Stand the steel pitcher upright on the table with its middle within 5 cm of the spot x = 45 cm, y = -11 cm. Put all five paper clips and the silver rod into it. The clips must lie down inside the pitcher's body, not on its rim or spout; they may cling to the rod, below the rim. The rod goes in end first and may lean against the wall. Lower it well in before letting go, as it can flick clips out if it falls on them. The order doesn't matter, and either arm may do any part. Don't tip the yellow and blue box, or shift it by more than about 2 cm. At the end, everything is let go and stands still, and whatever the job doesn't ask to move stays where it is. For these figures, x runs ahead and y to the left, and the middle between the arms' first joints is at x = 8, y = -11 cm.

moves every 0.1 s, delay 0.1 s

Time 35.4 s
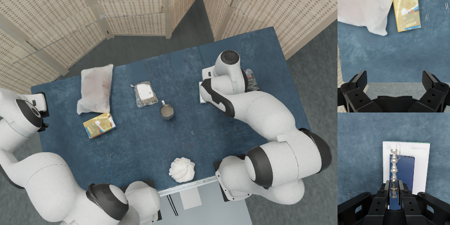C580 R563805331503599489492511599011e581669248 L371763292500600501527501404085e452669209

R531503461497499504490
R535508458497499504490
R527506465497499504490
R527509465498499504490
R528511465499499503490
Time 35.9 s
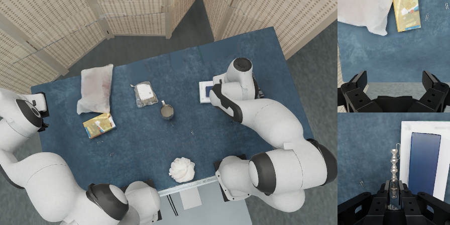C580 R574808322502599485492515599011e583668243 L371763292500600501527501404085e452669209

R532515462499499503490
R526511468499498503490
R529511467499498502490
R531512467499498502490
R536514463499498502490
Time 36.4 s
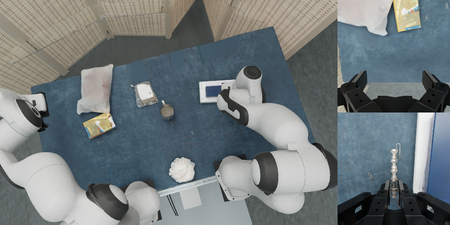C580 R583813314500598483493517598011e585668242 L371763292500600501527501404085e452669209

R528510468499497501490
R529511467499497501490
R529512467499497501490
R530513466499497502490
R526512469499498502490
